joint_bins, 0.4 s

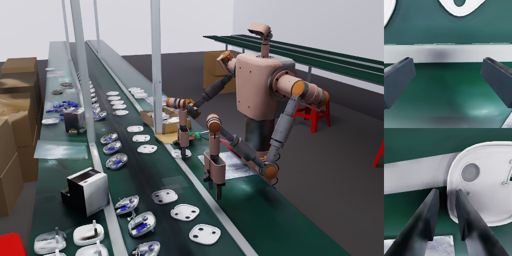R joints 143 -91 -132 -78 37 117 57, 411 -107 25, 0 0 -100, -15 -99 0, 19. L joints -114 -86 104 -110 -12 133 -18, 448 410 77, -2 1 -100, -2 -100 -1, 78. Camera 991 1612 843, -32 -88 -34, -94 34 0

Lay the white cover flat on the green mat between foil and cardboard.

128 128 127 129 128 126 128 62 128 128 128 128 128 128 128 255
